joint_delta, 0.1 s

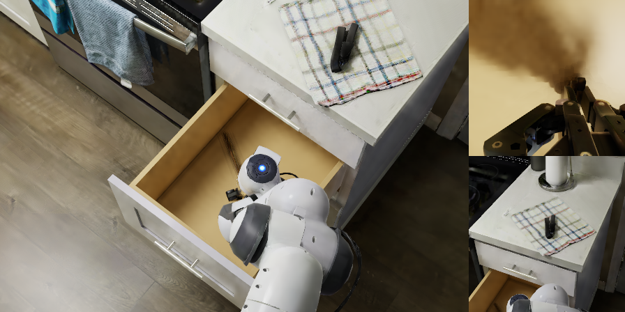R joints -27 84 14 -80 -45 173 4, 636 -100 -427, 21 5 -98, -24 97 0, 13. Camera -57 0 1296, 43 -4 -90, -9 -100 0

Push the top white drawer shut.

R497495501492500500499487
